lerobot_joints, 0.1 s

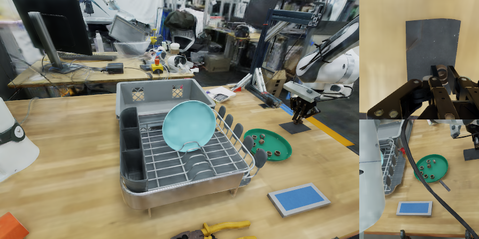R joints 0 46 -14 -98 14 144 60, 650 -156 39, 0 -3 -100, 99 13 0, 18. Camera 125 539 480, 79 -20 -58, -21 -98 5
{"j1.pos": -0.1, "j2.pos": 46.5, "j3.pos": -14.0, "j4.pos": -98.0, "j5.pos": 14.2, "j6.pos": 143.8, "j7.pos": 59.8, "grip.pos": 21}

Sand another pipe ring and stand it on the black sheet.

{"j1.pos": -1.0, "j2.pos": 48.3, "j3.pos": -12.8, "j4.pos": -95.2, "j5.pos": 15.4, "j6.pos": 142.2, "j7.pos": 59.7, "grip.pos": 0}
